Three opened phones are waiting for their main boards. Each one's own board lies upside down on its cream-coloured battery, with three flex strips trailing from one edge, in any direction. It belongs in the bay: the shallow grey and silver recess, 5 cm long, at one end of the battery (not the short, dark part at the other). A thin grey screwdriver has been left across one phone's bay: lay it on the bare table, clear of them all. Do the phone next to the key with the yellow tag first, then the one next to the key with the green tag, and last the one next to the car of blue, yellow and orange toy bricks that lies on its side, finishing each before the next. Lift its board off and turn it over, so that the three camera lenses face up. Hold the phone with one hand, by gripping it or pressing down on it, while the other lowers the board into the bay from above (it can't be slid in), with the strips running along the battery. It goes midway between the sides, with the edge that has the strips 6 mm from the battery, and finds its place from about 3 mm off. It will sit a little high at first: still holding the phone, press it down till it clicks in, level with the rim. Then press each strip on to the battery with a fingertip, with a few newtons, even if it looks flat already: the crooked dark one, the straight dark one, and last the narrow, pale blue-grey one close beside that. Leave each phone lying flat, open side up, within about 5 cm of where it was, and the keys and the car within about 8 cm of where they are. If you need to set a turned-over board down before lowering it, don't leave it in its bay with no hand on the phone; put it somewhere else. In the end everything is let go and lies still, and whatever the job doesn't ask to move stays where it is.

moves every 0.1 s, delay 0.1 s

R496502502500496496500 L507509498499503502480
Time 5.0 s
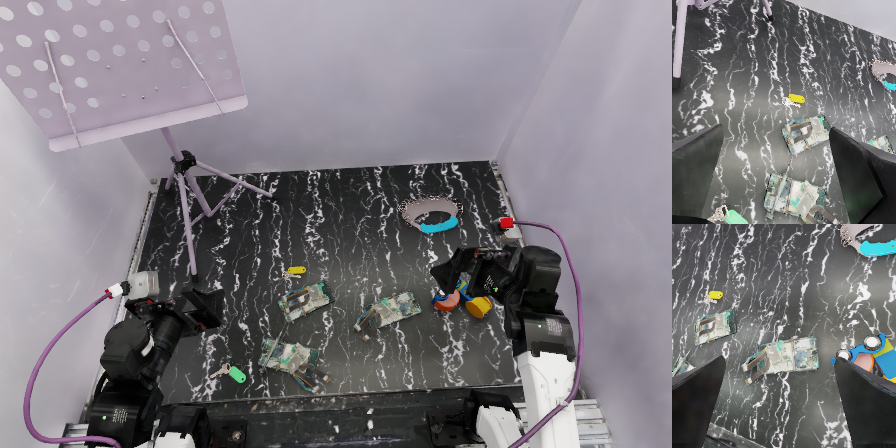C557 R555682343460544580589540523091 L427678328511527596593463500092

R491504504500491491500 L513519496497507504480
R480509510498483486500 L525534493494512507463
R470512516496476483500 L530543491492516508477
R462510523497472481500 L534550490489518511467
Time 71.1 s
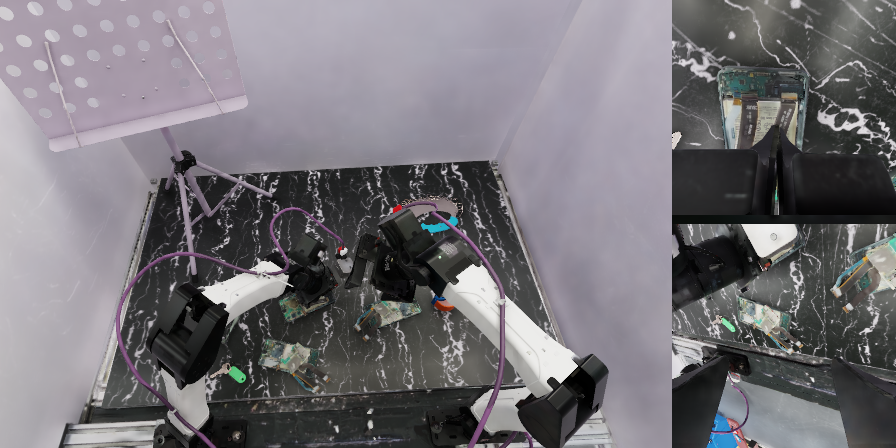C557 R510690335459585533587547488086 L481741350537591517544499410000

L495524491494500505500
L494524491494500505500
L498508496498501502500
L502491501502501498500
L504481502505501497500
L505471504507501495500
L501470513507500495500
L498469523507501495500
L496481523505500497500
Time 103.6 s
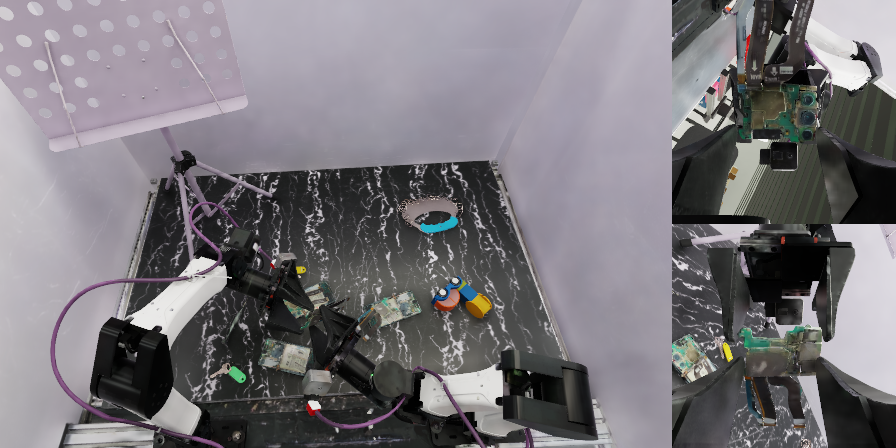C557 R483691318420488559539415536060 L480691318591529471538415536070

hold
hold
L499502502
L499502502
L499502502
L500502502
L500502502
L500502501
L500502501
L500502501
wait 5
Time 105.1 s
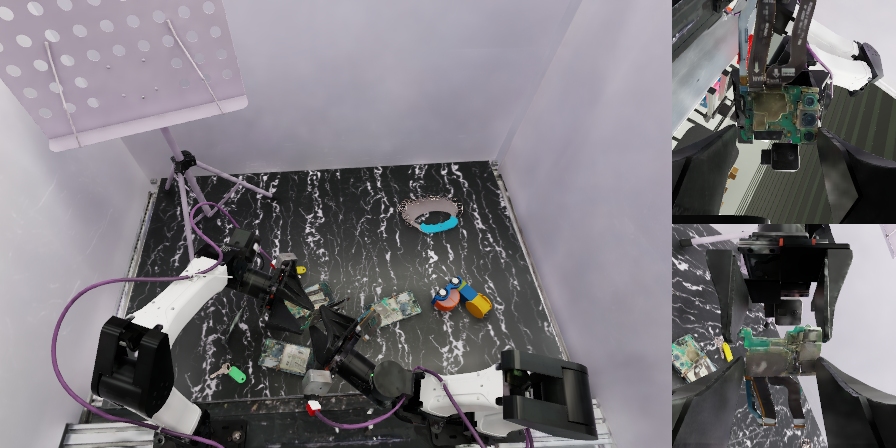C557 R483691318420488559539415536060 L480691318591529471538415536070

hold
L499499501
L499499501499499500500
L499499501499499500495
L499498501500499500495
L499498501499499500490
L499498501499499500490
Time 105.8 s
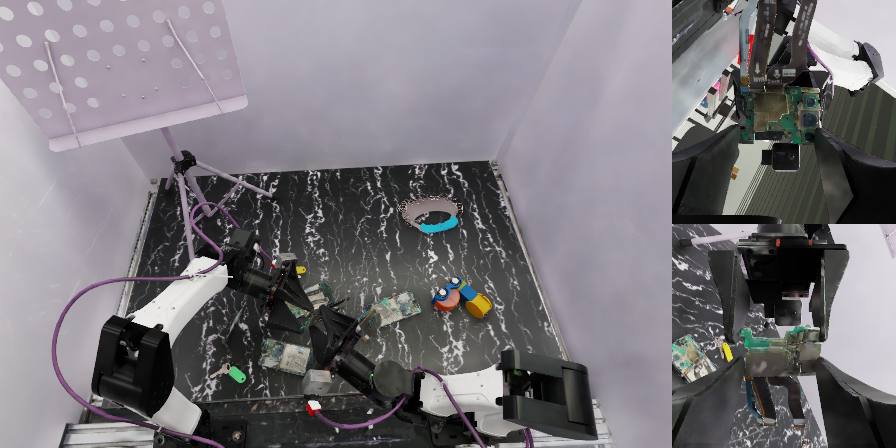C557 R483691318420488559539415536060 L480691318591529471538415536065

L499498501499499500490
L499498501499499500490
L499498501499499500495
L499498501499499500495
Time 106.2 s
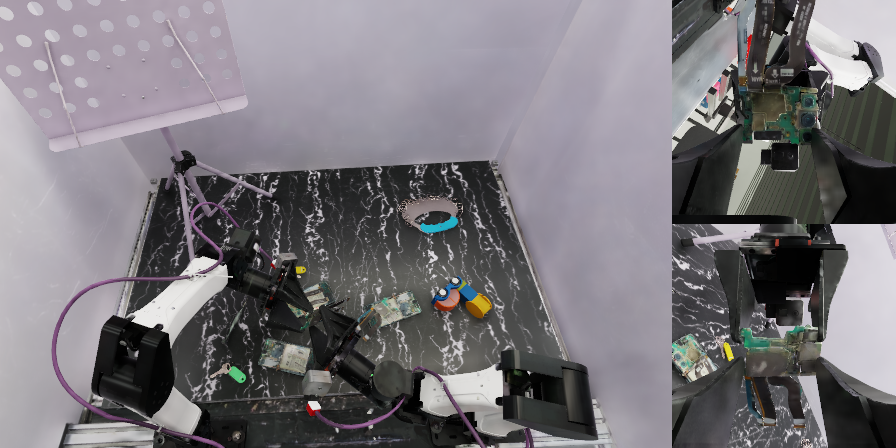C557 R483691318420489559539415536060 L480691318591529471538415536060

L499498501499499500495
L499498501499499500505
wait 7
R500499500500500501525
R500499500500500501525
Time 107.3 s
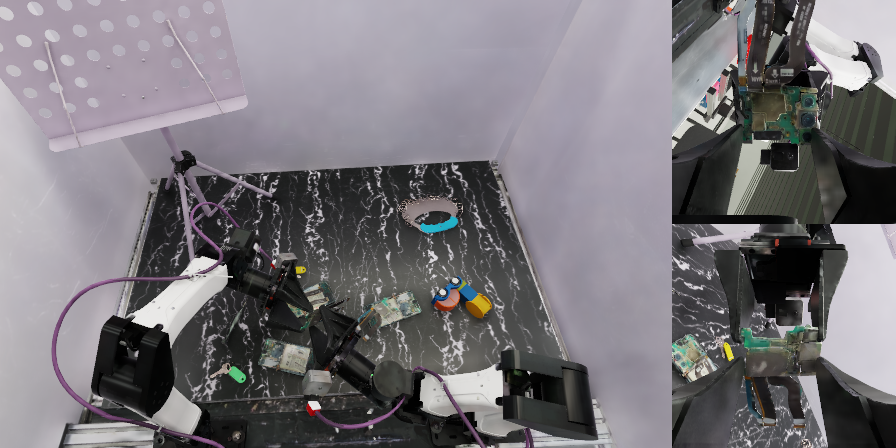C557 R483691318420488559539415536062 L480691318591529471538415537060

R499501500500500500520
R499504500 L503500495503503499500
R498505499 L504500494503504499500
R498506499 L503500495503503499500
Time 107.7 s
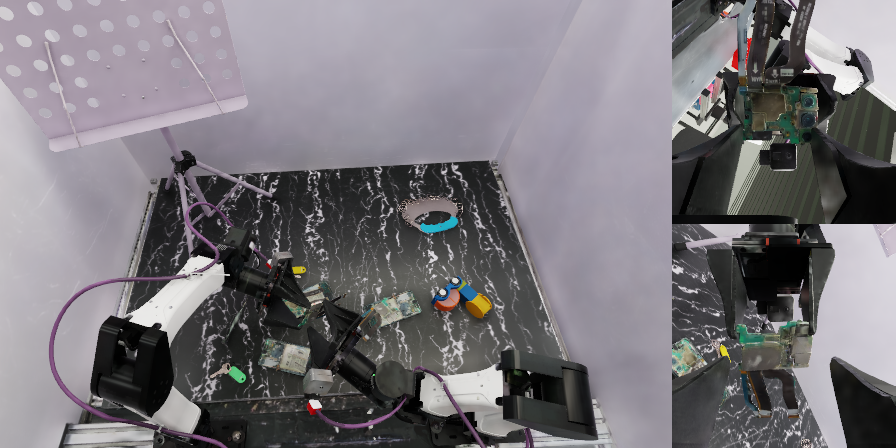C557 R483690318421486559542416536084 L479691320592529474538416540060

R498505499 L503500496503503499500
R498505499 L501500498503502499500
R498505499 L499500501
R498505500 L494501508
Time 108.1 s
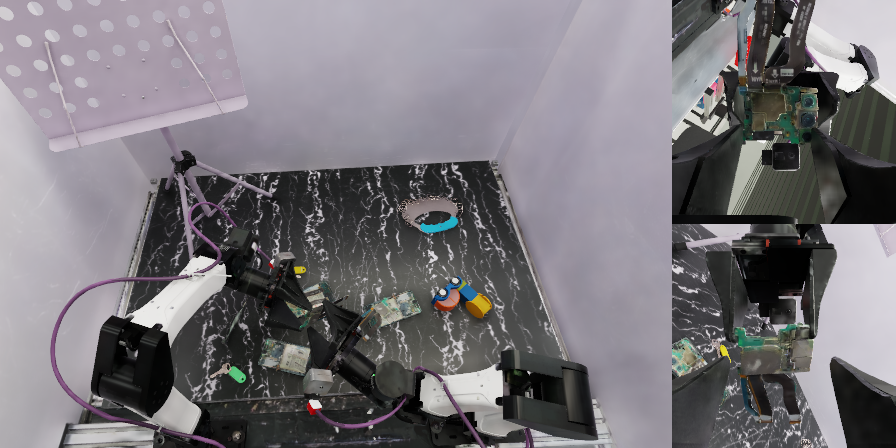C557 R483690318421486559541416536084 L480691319592529472538415537060

R498504500 L490502514502500500500
R499503499 L486508516511501499500
L483515515519501499500
R505498492 L481519509530505499500
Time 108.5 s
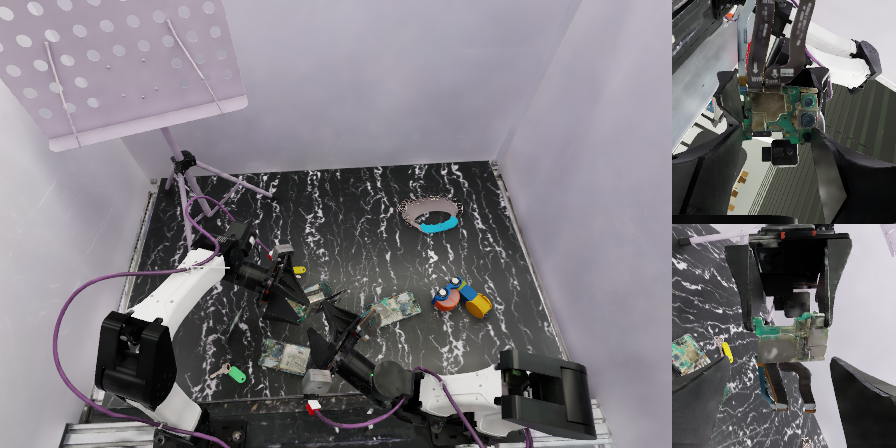C557 R483691318421488560540416536084 L478689322592529473536412529060

R510497485 L481521506539508500500
R517503476494493504500 L480523504545511501500
R523506472489488507500 L479523502548513501500
R523519477478485509500 L477527500549515502500
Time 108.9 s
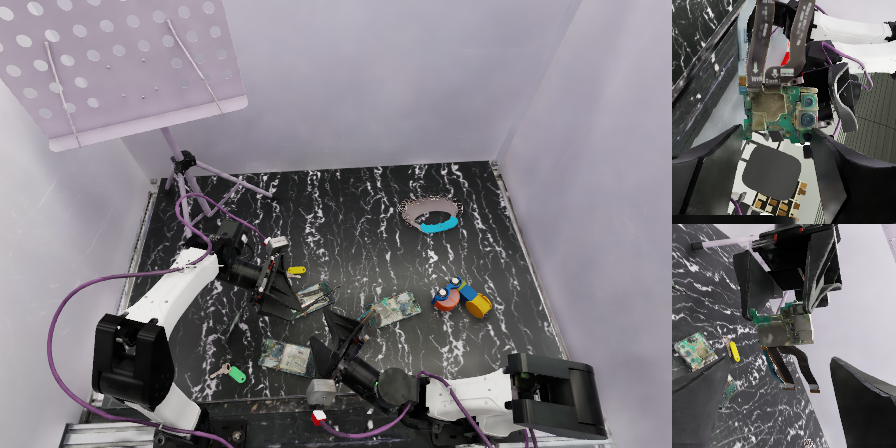C557 R485692313418489556538416539084 L474693323591536478535407495060

R515531478470481510500 L475532499549516504500
R505546482462482506500 L472539497547517505500
R501558485458483502500 L471543496546519506500
R496560487455486499506 L471545497546521507500
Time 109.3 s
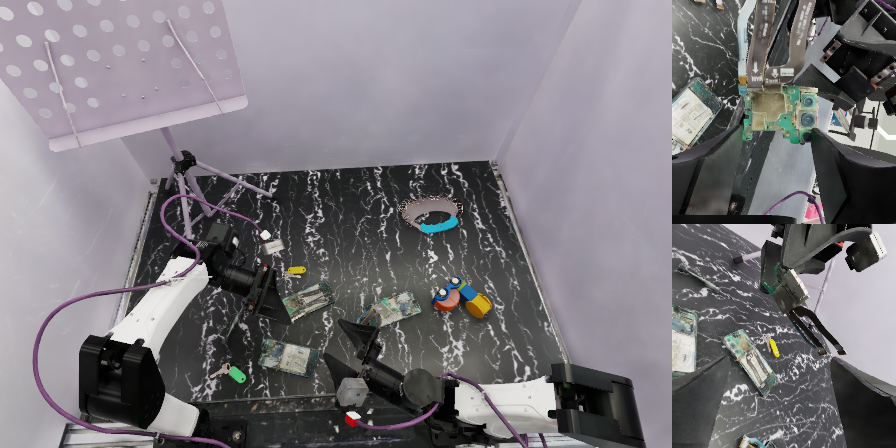C557 R491699309411495546536431563084 L469698321587546483532420449060

R494559488453489497506 L472546497545523508500
R490556490451492496505 L472546497544525508500
R486551492451495495500 L472546498544526509500
R477539496455497496500 L474545498542529509500
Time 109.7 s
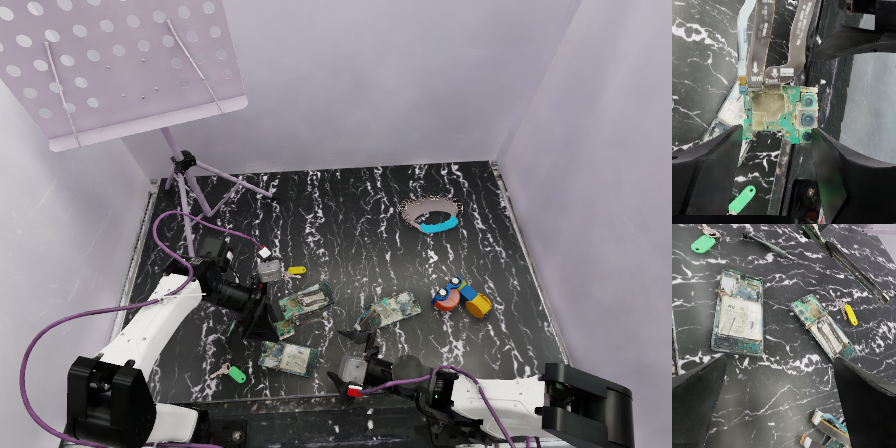C557 R492719308409521536526461588090 L462708318581557486520451415060

R469528499460499498500 L475545497541530509500
R464521501472500498500 L477543498537531509500
R462516503481500498500 L478543497533531509500
R467508504490500499500 L482545499523524509500
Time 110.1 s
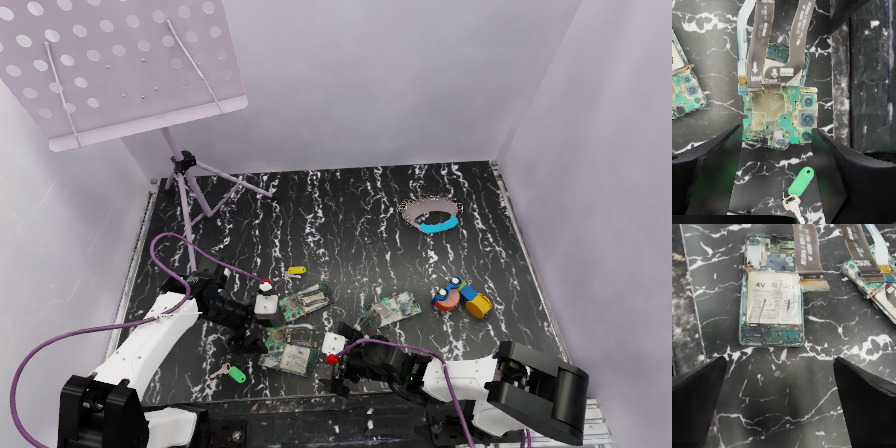C557 R485732309413541526525492597090 L457717316574567488496487401060

R472501506495500501500 L486548499513518508500
R481494503497500503500 L490544499506511507500
R486491501499500504500 L492540500502506506500
R489489500499500504500 L493530499500503505500
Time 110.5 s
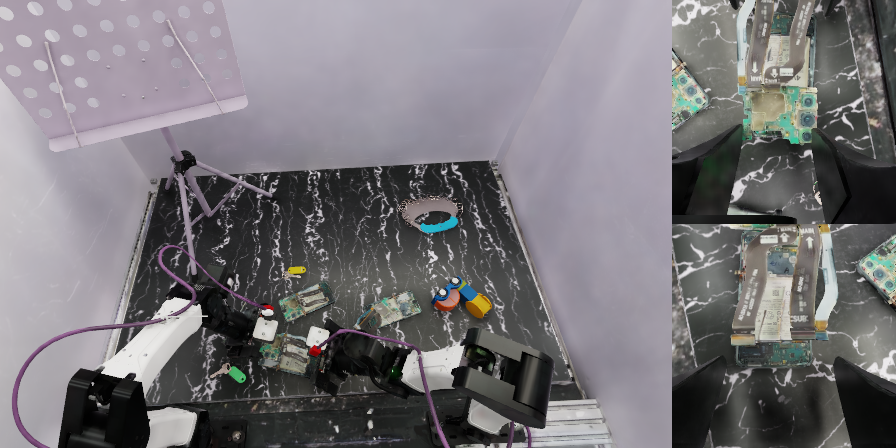C557 R480736310415546524525498597090 L454726316568572486479501402060

R489488501500500504500 L494522498500501504500
R490488501500500504500 L494517497499500504500
R490488502500500504500 L494516495497499504500
R491489501500500504500 L494516493496499504500
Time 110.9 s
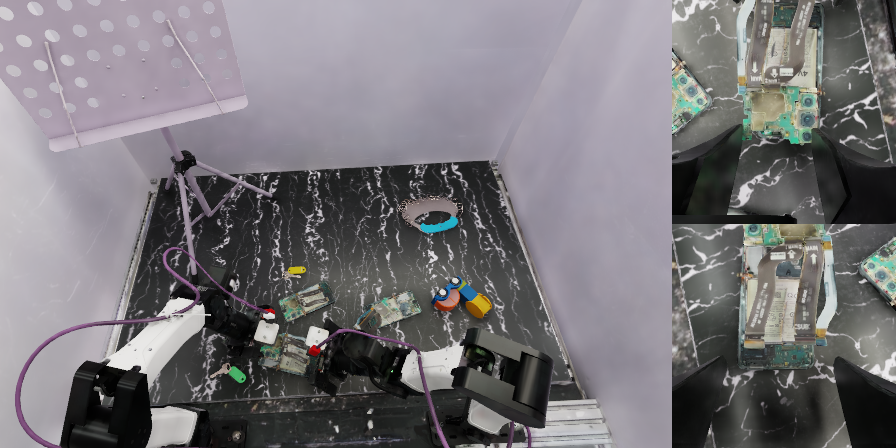C557 R479736310414546523525498597090 L454729317568573487477505403060

R494493501 L494515493496499504500
R497496500 L494514493496499504500
R498497500 L496509496497499503500
R498497500 L498504499
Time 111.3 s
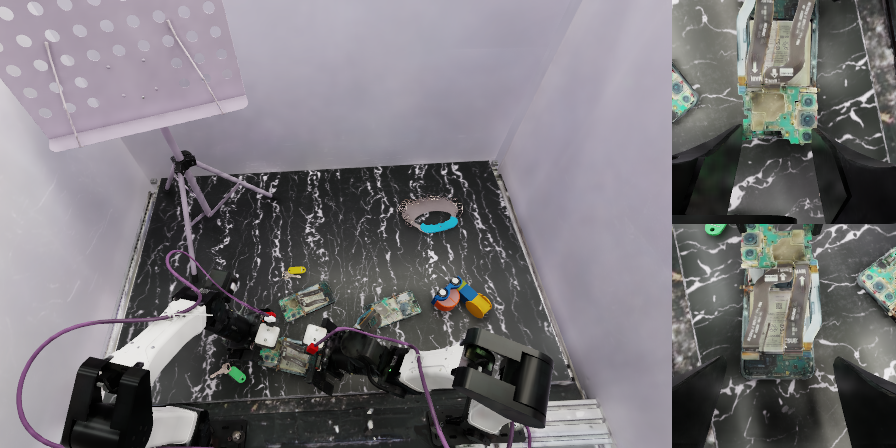C557 R477734310413544523526500597090 L453732316566574486477502403060

R498497501
R499498501
R499498501
R499498501
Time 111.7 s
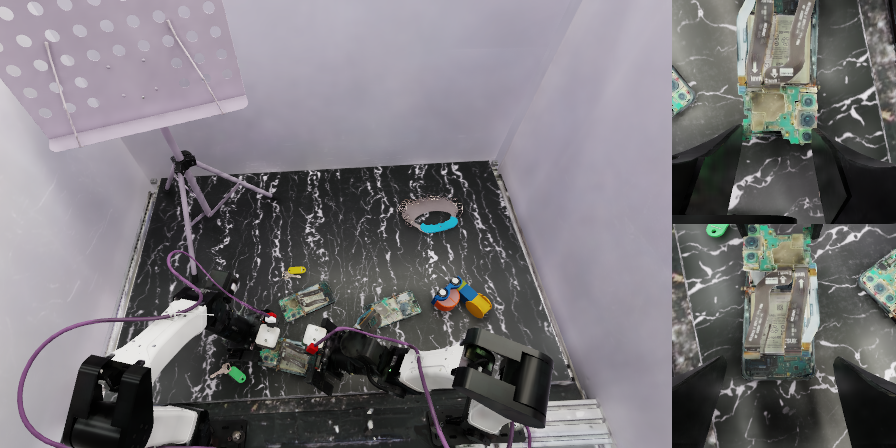C557 R477734310413544523526500597090 L452733316565575486477501403060

hold
hold
hold
R501506500500500498500 L499504500
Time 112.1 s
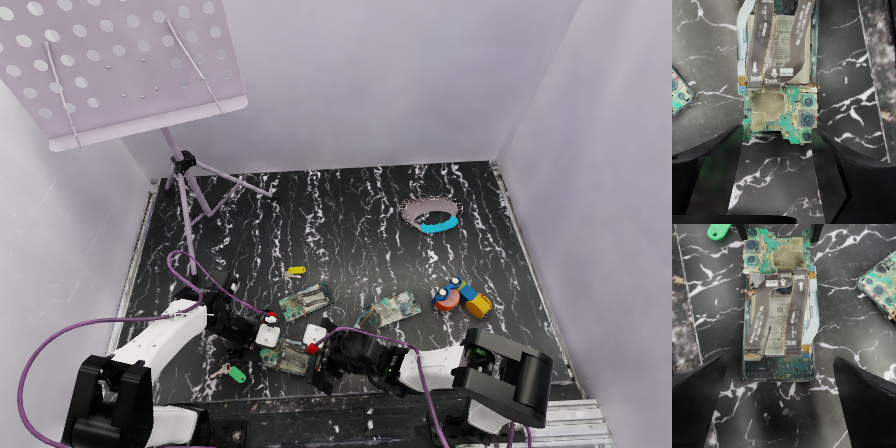C557 R477733310413543523525500597090 L452733316565575485477501403060

R501510500499500497500 L499507500
R501513500499500496500 L498509500
R501512500499500496500 L498507500
R502510499499500497500 L499506501
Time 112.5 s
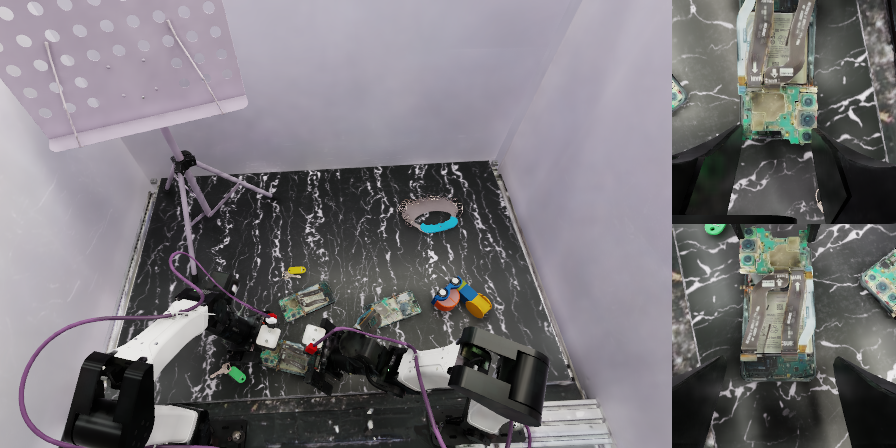C557 R477735310414545523525500597090 L452735315565575484477499403060

R503510499499500497500 L500506502
R503512499499500496500 L500507502
R503511499499500496500 L500506502
R503511499499500497500 L500505502
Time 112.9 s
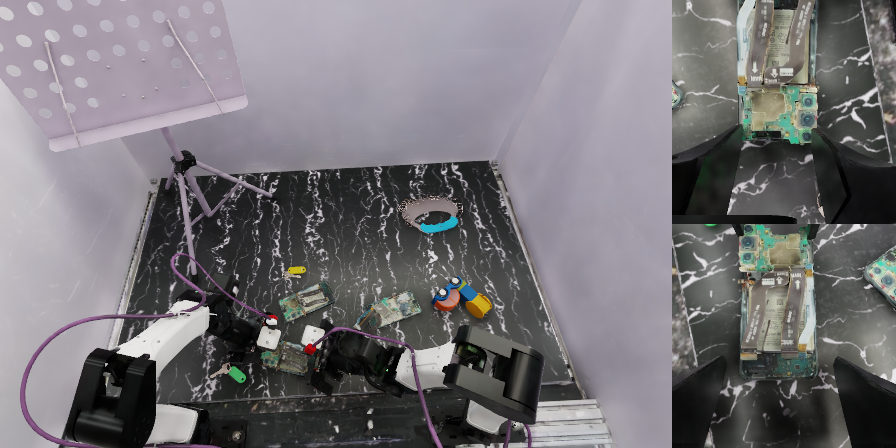C557 R477737310415547522525500597090 L452737315565575484477499403060

R503510499499500497500 L500504502
R503509499499500497500 L499503501
R503507499 L499502501
R502505499
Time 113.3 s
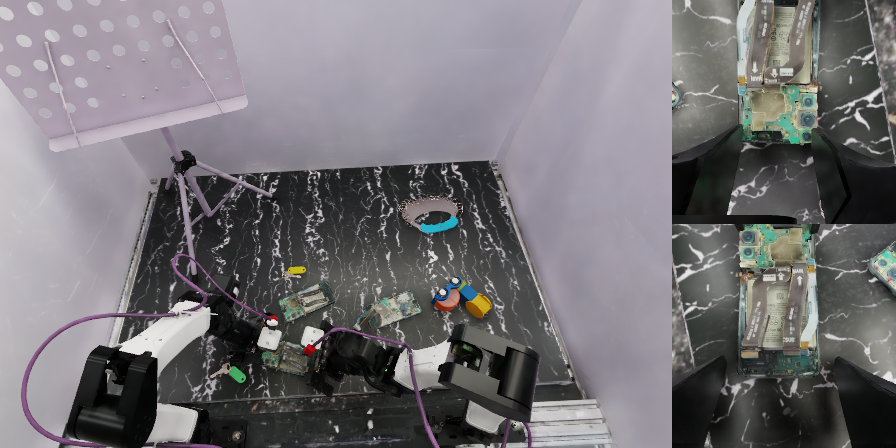C557 R477739310415548522525501597090 L452738315565575485477500403060

R502504499
R502504499
R502504499
R502504499
R502504499
R502504499
R502503499
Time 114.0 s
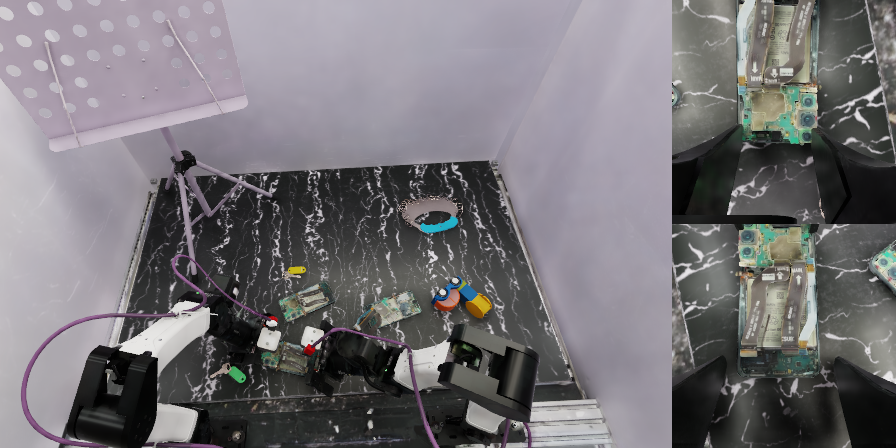C557 R477739310415549522525501597090 L452738315565575485477500403060

R502503500
R502502500
hold
hold
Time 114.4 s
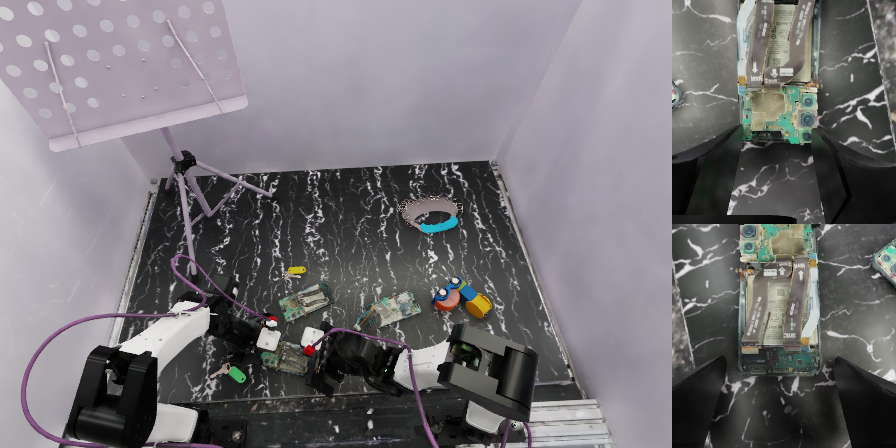C557 R478740309416550522525501597090 L452738316565575485477501403060

hold
hold
R500500500501500500494
R500500500501500500494
R500500500501500500488
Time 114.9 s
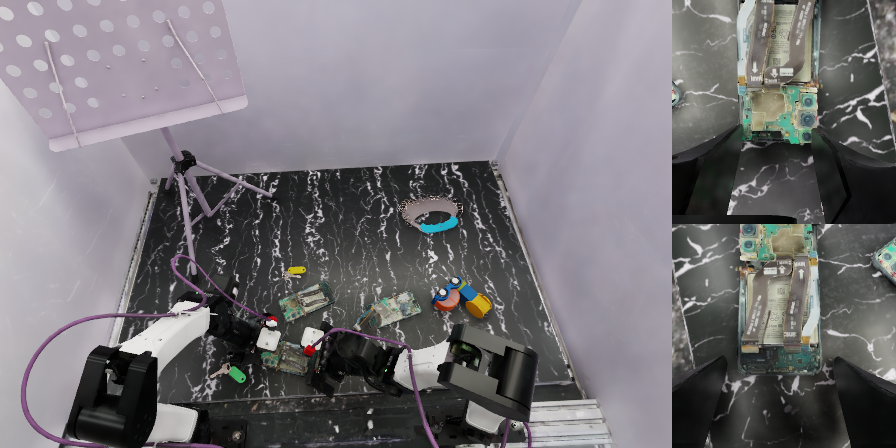C557 R478740309416550522525501597087 L452738316565575485477501403060

R500500500500500500488
R500500500500500500488
R500500500500500500488
R500500500500500500488
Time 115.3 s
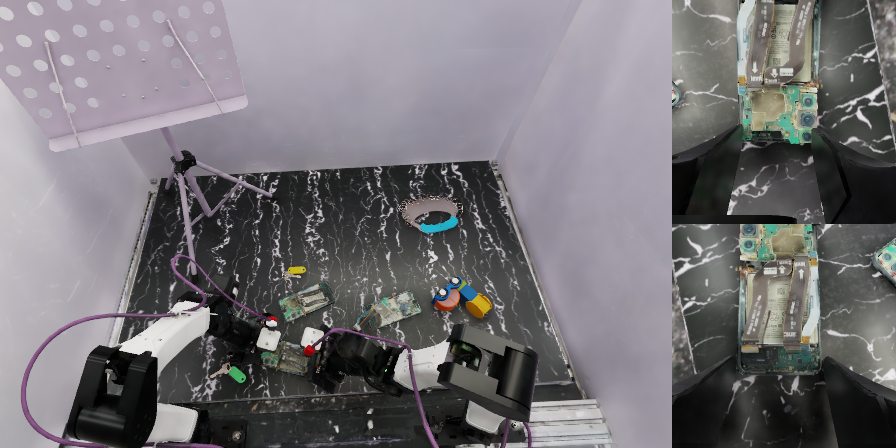C557 R478740309416550522525501597071 L452738316565575485477501403060

R500500500500500500488
R500500500500500500488
R500500500500500500494
R500500500500500500494
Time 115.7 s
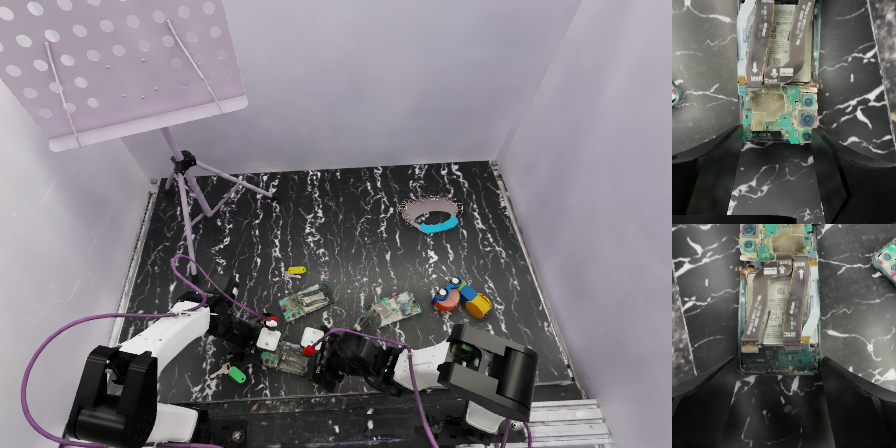C557 R478740309416550522525501597069 L452738316565575485477501403060

R500500500500500500494
R500500500500500500504
L500503500
L499505501
L499507501
L500507501
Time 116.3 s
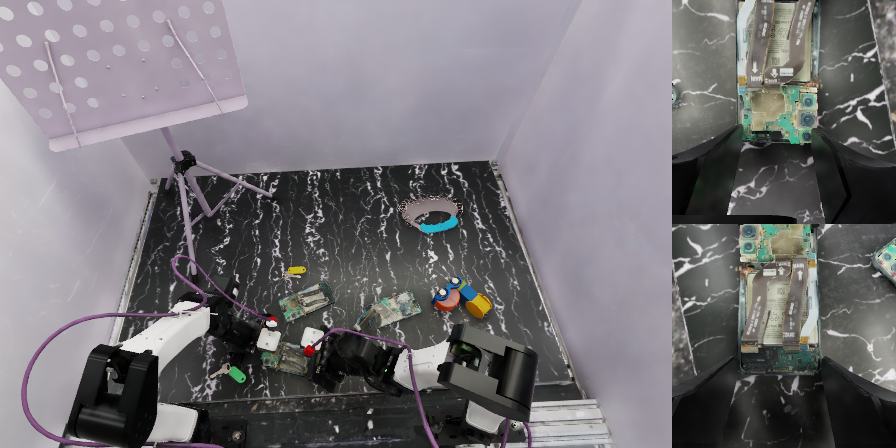C557 R478740309416550522525501597069 L452739315565575485477500403060

L501504501
L501502501
L501502500
L501502500
L501502500
L501502500
L501502500
L500502500
L500502500
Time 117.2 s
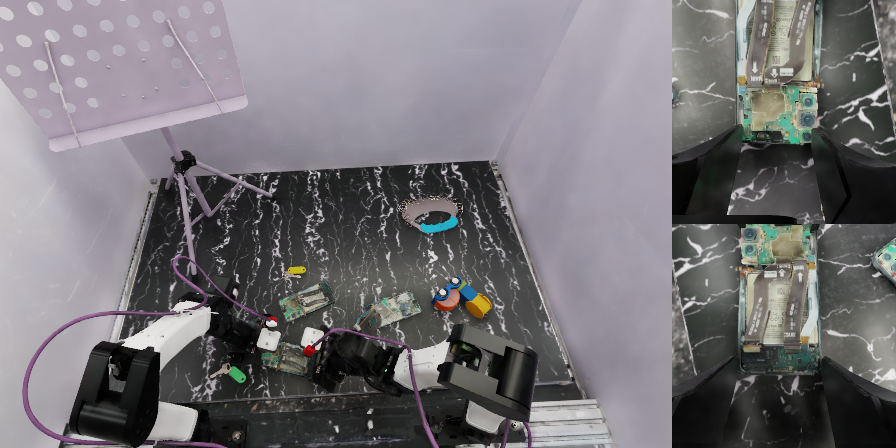C557 R478740309416550522525501597069 L452740315565574485477500403060

L500502500
L500502500
L499502500
L499502500
L499502500501501501514
L499502500501501501513
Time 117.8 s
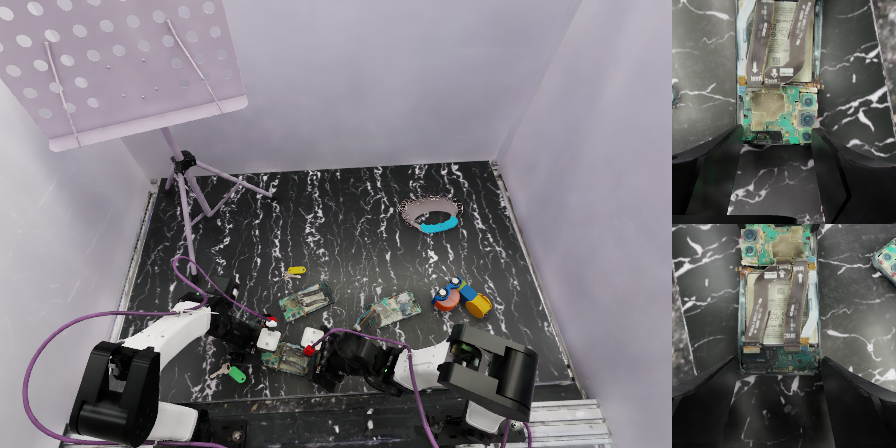C557 R478740309416550522525501597069 L452740315566574485478500403060

L499502500501501501511
L497503498
L497503496
L497503496
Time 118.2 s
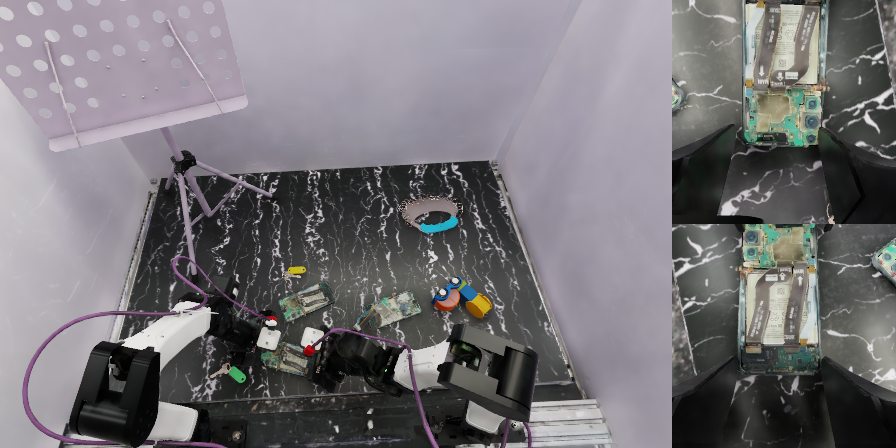C557 R478740309416550522525501597069 L453740316567573486477502403072

L497496497
L496488497
L504482497
L512476495
L515476501503500500460
L512478508506498499460
L506483513507496498460
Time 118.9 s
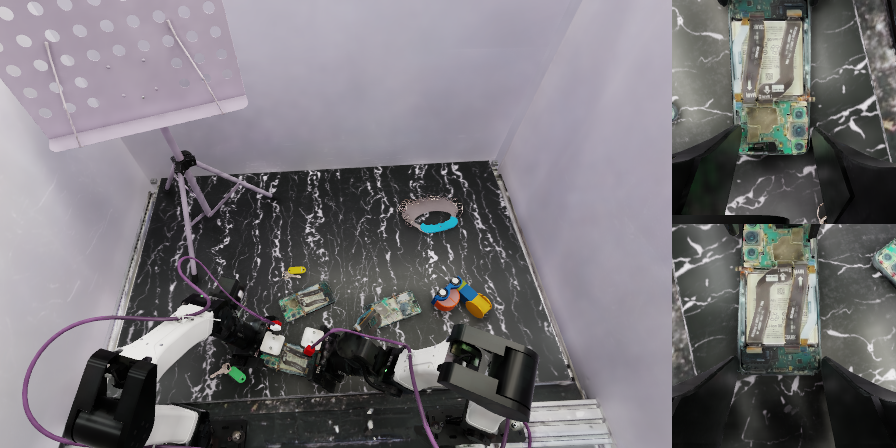C557 R478740309416550522525501597069 L455737313565574483474501403048

L505487515509497497466
L504491514509497497470
L503496511507497498486
L502498507503498499500
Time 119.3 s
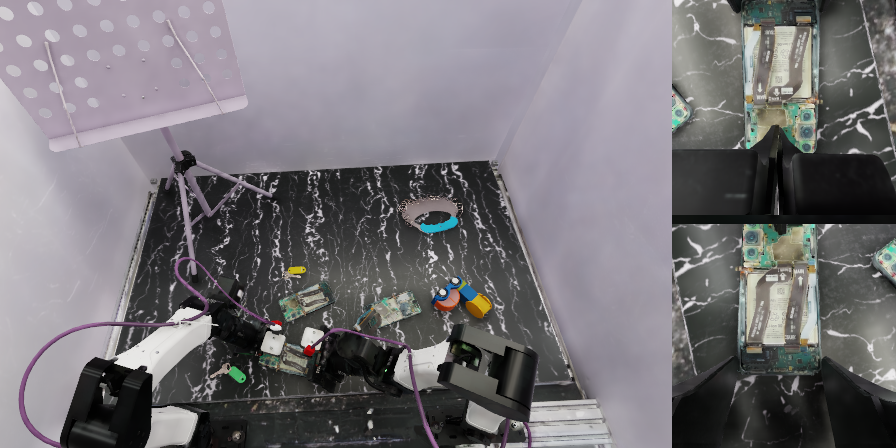C557 R478740309416550522525501597069 L456736315566574488475506403000

L502499507501498500500
L502500506499498500500
L501503503497498501500
L501504502496498501500
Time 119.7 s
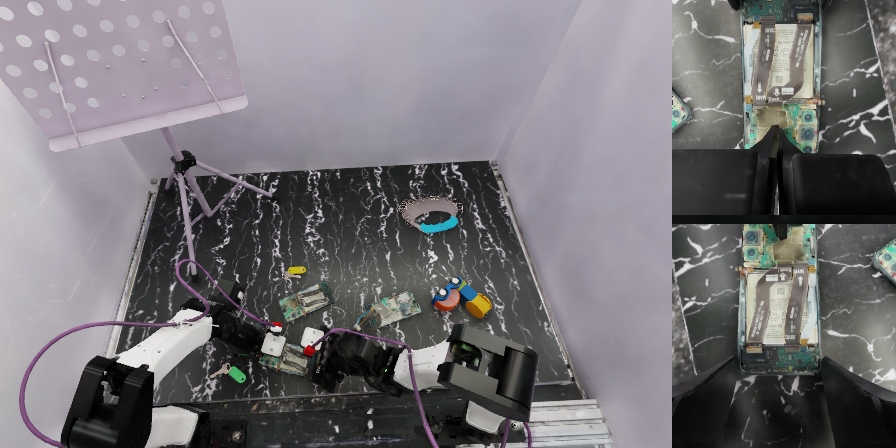C557 R478740309416550522525501597069 L456738315566574488475506403000

L501504502496498501500
L499505501496498502500
L498506500495497503500
L497508499495498504500
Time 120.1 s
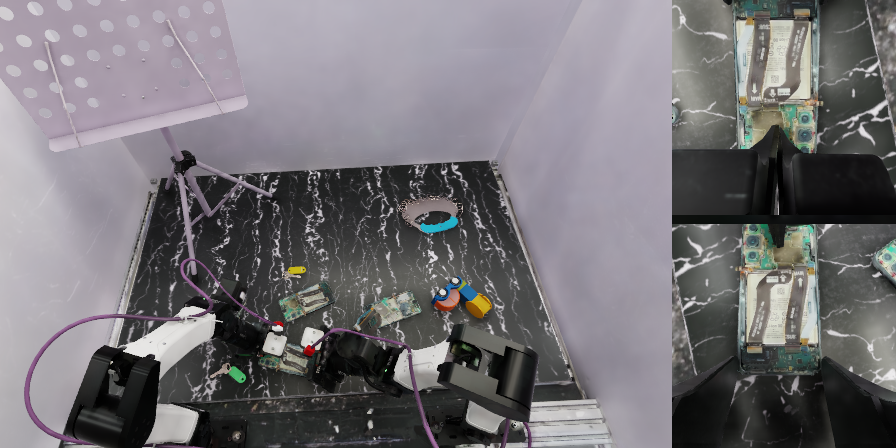C557 R478740309416550522525501597069 L456740314565574485475503403000

L495511498493498505500
L495510498494498505500
L496508499495498504500
L498500502501498502500
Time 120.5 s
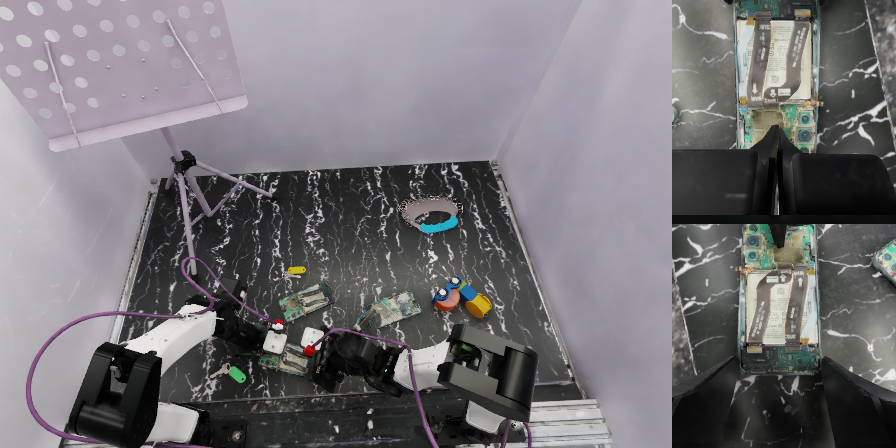C557 R478740309416550522525501597069 L456740315566574484476501403000

L501491505505498499500
L502486507507498499500
L502482509509498498500
L503483510508498498500
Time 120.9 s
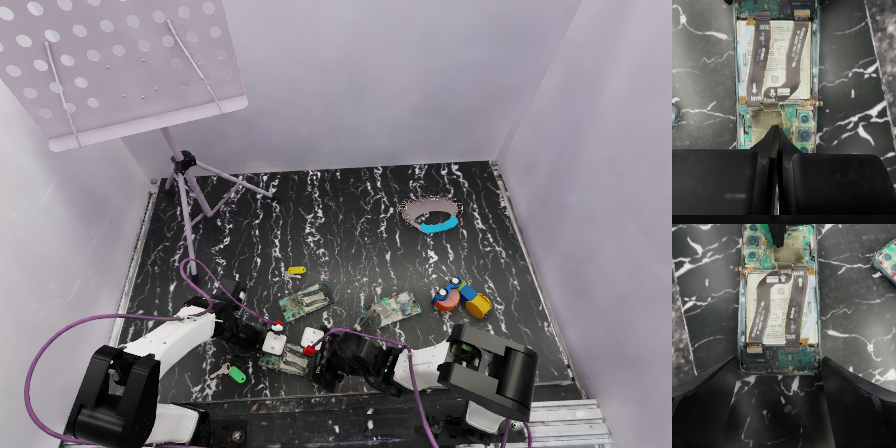C557 R478740309416550522525501597069 L455740315566574486476503403000

L503486508506498499500
L502491506503498499500
L502493505
L502493505
